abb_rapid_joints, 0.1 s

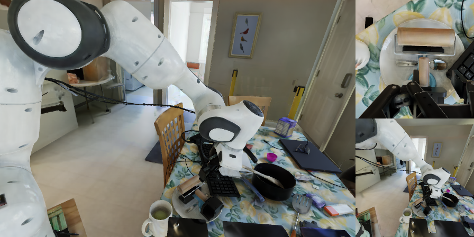R joints 8 16 -27 -119 30 122 53, 542 -98 172, -2 33 -94, 100 3 -1, 46. Camera 91 -407 655, 61 67 -41, 76 -65 6
MoveAbsJ [8.4,15.7,-26.6,-118.7,29.7,121.8,52.9], vmax, fine, tool0;
g_MoveTo 45.7;

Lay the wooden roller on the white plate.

MoveAbsJ [8.7,12.6,-27.2,-118.2,26.7,117.8,56.4], vmax, fine, tool0;
g_MoveTo 46.0;
